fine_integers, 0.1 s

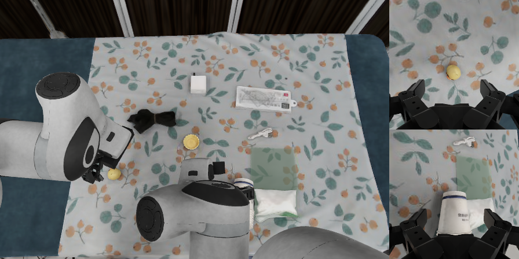R 281 -64 96, 32 -48 -82, -2 -86 50, 85. L 320 260 97, -14 -1 -99, -95 29 13, 85. Camera 149 19 837, 36 3 -93, 10 -100 0
28068,-6443,9554,25814,921,4303,8497,32036,26035,9662,18062,-24209,-1200,8497

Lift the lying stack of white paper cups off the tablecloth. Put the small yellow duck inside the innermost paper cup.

27492,-6905,8762,25804,932,4340,8497,31816,26087,8477,19495,-23189,-1299,5500
